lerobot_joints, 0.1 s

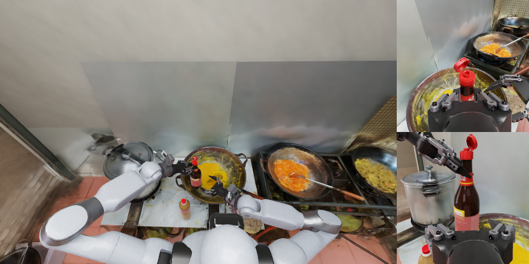R joints -6 35 -43 137 78 -23 29, 420 57 419, 63 69 -34, 74 -67 1, 89. L joints 73 39 -39 -121 -107 9 19, 468 107 506, 47 -67 -57, -82 -57 0, 27. Camera -83 59 1382, 68 3 -73, 2 -100 -2
{"right_j1.pos": -6.3, "right_j2.pos": 35.1, "right_j3.pos": -42.9, "right_j4.pos": 137.1, "right_j5.pos": 77.8, "right_j6.pos": -22.7, "right_j7.pos": 29.0, "right_grip.pos": 99, "left_j1.pos": 73.1, "left_j2.pos": 38.7, "left_j3.pos": -38.9, "left_j4.pos": -121.1, "left_j5.pos": -107.3, "left_j6.pos": 9.3, "left_j7.pos": 19.3, "left_grip.pos": 30}

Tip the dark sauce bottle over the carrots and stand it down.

{"right_j1.pos": -6.0, "right_j2.pos": 37.8, "right_j3.pos": -43.3, "right_j4.pos": 135.2, "right_j5.pos": 77.8, "right_j6.pos": -23.5, "right_j7.pos": 29.7, "right_grip.pos": 100, "left_j1.pos": 73.0, "left_j2.pos": 38.7, "left_j3.pos": -38.9, "left_j4.pos": -121.1, "left_j5.pos": -107.4, "left_j6.pos": 9.3, "left_j7.pos": 19.3, "left_grip.pos": 0}
